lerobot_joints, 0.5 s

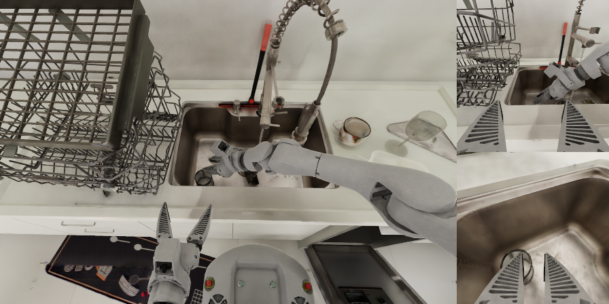R joints 17 -6 -99 -63 72 -28 2, 572 234 141, 30 60 -74, 89 -46 -1, 40. L joints 128 -2 -9 -163 -5 18 -6, 338 260 333, 93 -1 -38, -2 -100 -1, 119. Camera 171 135 931, 51 2 -86, 2 -100 -1
{"right_j1.pos": 17.2, "right_j2.pos": -6.5, "right_j3.pos": -98.6, "right_j4.pos": -62.7, "right_j5.pos": 72.4, "right_j6.pos": -28.3, "right_j7.pos": 2.5, "right_grip.pos": 34, "left_j1.pos": 127.7, "left_j2.pos": -2.3, "left_j3.pos": -9.1, "left_j4.pos": -163.1, "left_j5.pos": -5.4, "left_j6.pos": 17.6, "left_j7.pos": -5.8, "left_grip.pos": 99}

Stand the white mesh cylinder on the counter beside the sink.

{"right_j1.pos": 15.4, "right_j2.pos": -3.5, "right_j3.pos": -99.4, "right_j4.pos": -58.1, "right_j5.pos": 71.0, "right_j6.pos": -26.3, "right_j7.pos": 3.2, "right_grip.pos": 33, "left_j1.pos": 127.7, "left_j2.pos": -2.3, "left_j3.pos": -9.1, "left_j4.pos": -163.1, "left_j5.pos": -5.4, "left_j6.pos": 17.6, "left_j7.pos": -5.8, "left_grip.pos": 99}
